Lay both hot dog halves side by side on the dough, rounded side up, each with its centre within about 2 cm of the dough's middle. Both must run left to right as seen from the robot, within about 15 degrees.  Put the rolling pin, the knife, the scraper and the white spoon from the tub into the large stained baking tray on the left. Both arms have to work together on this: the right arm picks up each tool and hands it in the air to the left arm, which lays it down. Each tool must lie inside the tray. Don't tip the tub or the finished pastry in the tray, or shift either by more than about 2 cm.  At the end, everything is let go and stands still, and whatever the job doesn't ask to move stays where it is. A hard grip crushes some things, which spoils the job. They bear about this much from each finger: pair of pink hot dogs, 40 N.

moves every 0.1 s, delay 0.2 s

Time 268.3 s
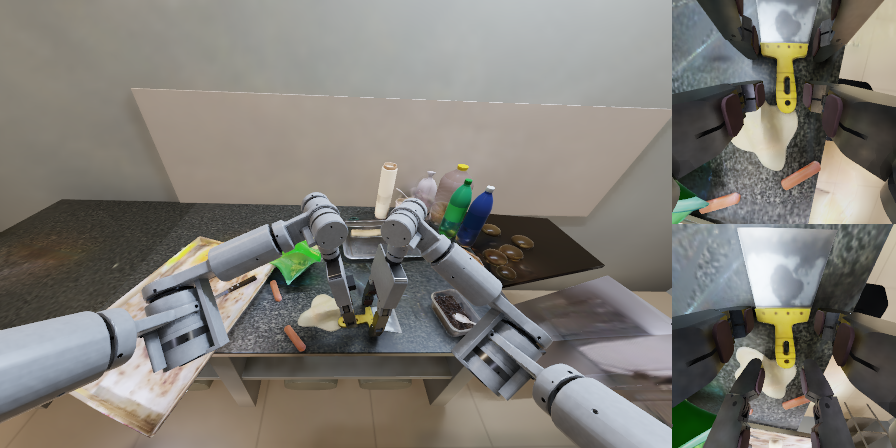C537 R536691361489599498507499400101e596617308 L517684359524597503510500401067e425601315 E500537

R500501501
R500502502
R500503501
R500504500
R500503500
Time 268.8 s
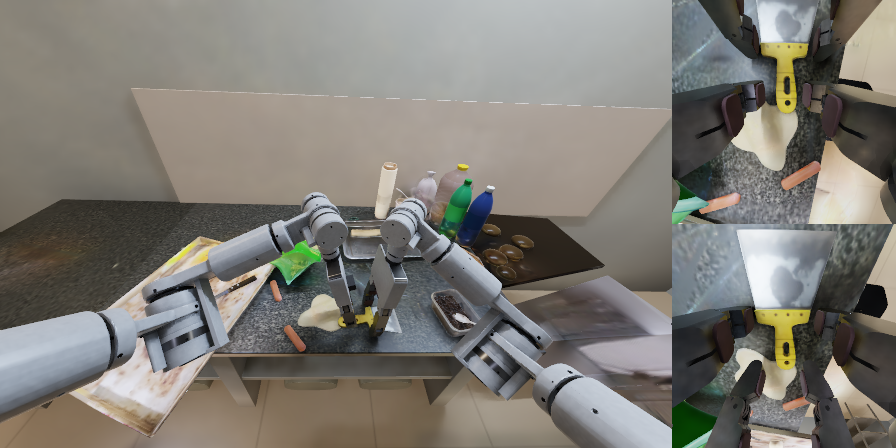C537 R536692361490599498507498400101e596617308 L517684359524597503510500401071e425601315 E500537

R500502500
hold
hold
L500501500500500500506
hold
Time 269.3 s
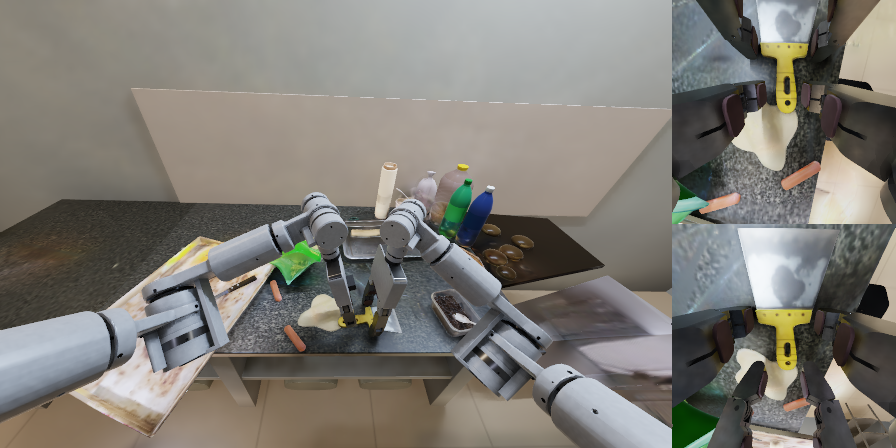C537 R536692361490599498507499400101e596617308 L517684359524597503510500401072e425601315 E500537

hold
L500500500500500500505
hold
hold
hold
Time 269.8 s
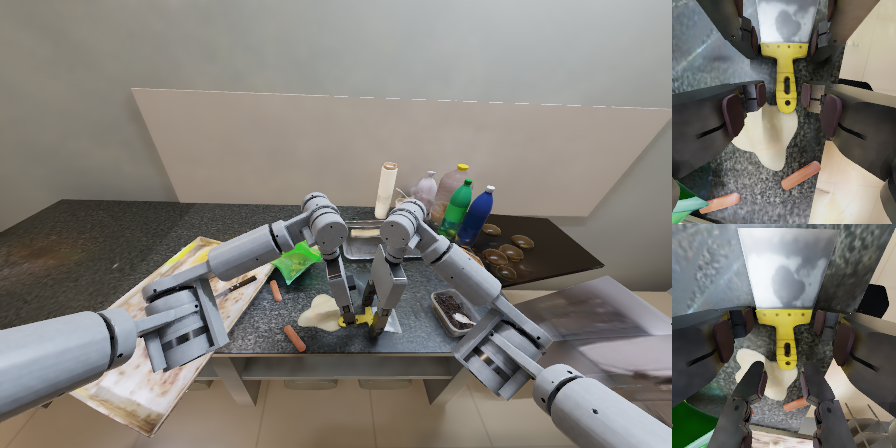C537 R536692361490599498507499400101e596617308 L517684360524597503510500401070e425601315 E500537

hold
R500501500 L500500500500500500505
R500502500
hold
L500501500500500500506
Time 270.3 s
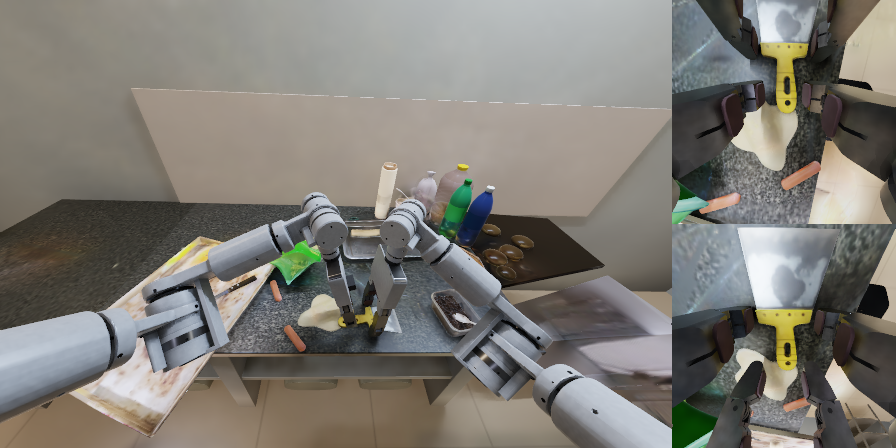C537 R536692361490599498507499400101e596617308 L517684360524597503510500401066e425601315 E500537

hold
hold
hold
hold
hold
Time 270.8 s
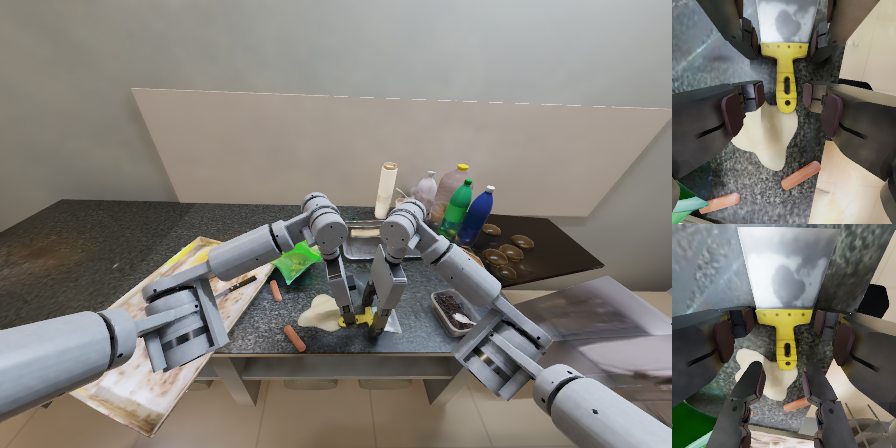C537 R536692361490599498507499400101e596617308 L517684360524597503510500401066e425601315 E500537

hold
hold
L500500500500500500505
hold
hold
